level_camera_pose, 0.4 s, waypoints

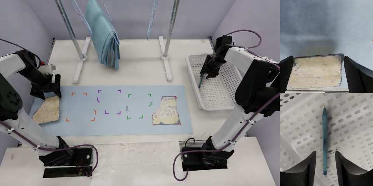R 396 642 440, 16 93 33, 91 -1 -41, 30. L -450 652 301, -1 100 3, 99 0 13, 78. Camera 692, 2 90 44, 100 -3 0
R599661360516593533591499459030 L388663325499600503599500513078

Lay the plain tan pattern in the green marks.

R599660360515593533591499459030 L405654326499600501593501462037
